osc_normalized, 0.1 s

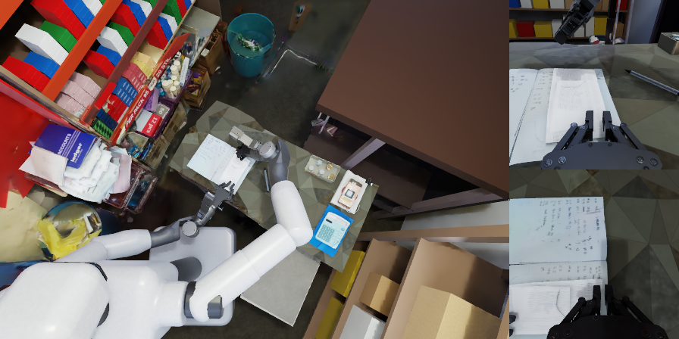R 525 -292 77, 34 52 -79, 84 -54 1, 6. L 382 -257 24, 76 -63 -15, -63 -77 2, 12. Camera 143 -358 1225, 24 0 -97, -1 -100 0

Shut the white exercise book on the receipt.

[0.074, 0.078, -0.013, -0.002, -0.021, -0.003, 0.85, 0.000, 0.000, 0.000, 0.000, 0.000, 0.000, 0.67]
